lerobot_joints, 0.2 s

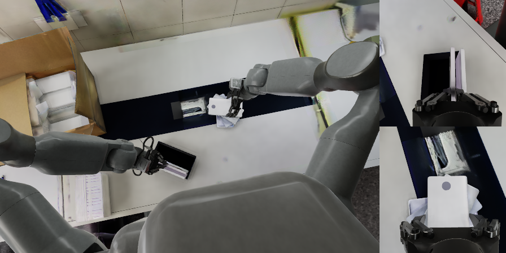R joints 44 53 -131 88 74 -10 -22, 470 -247 44, 7 22 -97, 96 -28 0, 89. L joints 139 57 -58 -119 -30 11 8, 261 64 80, -6 -44 -89, -82 54 -21, 10. Camera 113 -4 1081, 28 -5 -96, -19 -98 0
{"right_j1.pos": 44.3, "right_j2.pos": 53.4, "right_j3.pos": -130.6, "right_j4.pos": 88.0, "right_j5.pos": 74.2, "right_j6.pos": -10.5, "right_j7.pos": -22.4, "right_grip.pos": 99, "left_j1.pos": 139.3, "left_j2.pos": 57.0, "left_j3.pos": -58.1, "left_j4.pos": -118.7, "left_j5.pos": -30.0, "left_j6.pos": 10.5, "left_j7.pos": 8.3, "left_grip.pos": 11}

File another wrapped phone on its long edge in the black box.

{"right_j1.pos": 44.0, "right_j2.pos": 53.7, "right_j3.pos": -130.4, "right_j4.pos": 87.6, "right_j5.pos": 74.4, "right_j6.pos": -10.5, "right_j7.pos": -22.4, "right_grip.pos": 66, "left_j1.pos": 140.2, "left_j2.pos": 57.2, "left_j3.pos": -57.9, "left_j4.pos": -118.1, "left_j5.pos": -29.5, "left_j6.pos": 10.6, "left_j7.pos": 7.7, "left_grip.pos": 0}
